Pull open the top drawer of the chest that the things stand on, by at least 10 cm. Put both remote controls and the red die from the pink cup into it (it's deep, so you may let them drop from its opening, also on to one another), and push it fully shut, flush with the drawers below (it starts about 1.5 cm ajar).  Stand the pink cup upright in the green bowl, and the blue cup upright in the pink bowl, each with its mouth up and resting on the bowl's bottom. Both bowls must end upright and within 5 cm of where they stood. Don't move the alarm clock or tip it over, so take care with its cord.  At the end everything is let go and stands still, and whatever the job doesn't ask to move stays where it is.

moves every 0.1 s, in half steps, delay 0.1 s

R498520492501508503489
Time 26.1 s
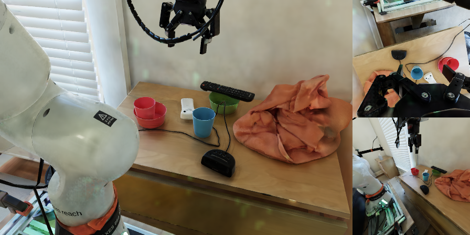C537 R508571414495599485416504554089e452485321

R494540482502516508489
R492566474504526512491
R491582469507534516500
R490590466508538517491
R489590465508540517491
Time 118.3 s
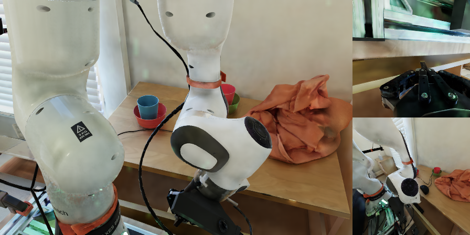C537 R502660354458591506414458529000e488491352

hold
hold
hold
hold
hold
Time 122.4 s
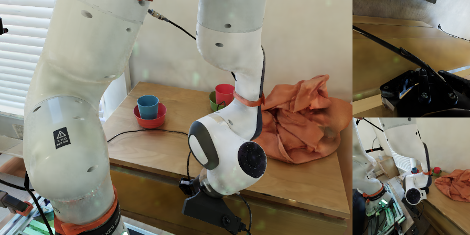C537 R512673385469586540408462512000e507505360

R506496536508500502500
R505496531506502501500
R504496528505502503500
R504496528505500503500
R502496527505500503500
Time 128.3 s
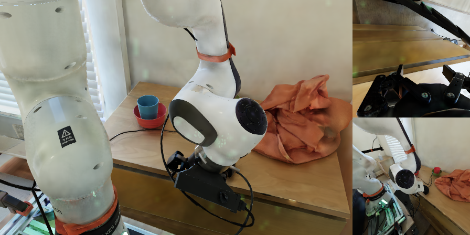C537 R508650380471589534409463517089e478487347

hold
hold
hold
hold
hold
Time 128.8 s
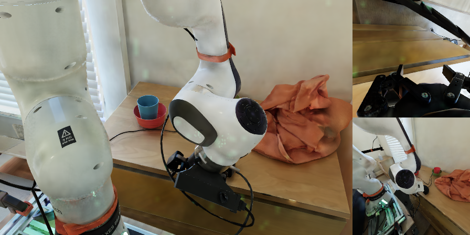C537 R508650380471589534409463517089e478487347

hold
hold
hold
hold
hold
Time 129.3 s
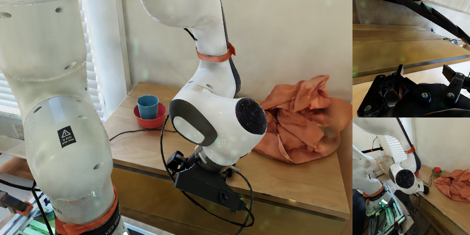C537 R508650380470589534409463517089e478487347

done
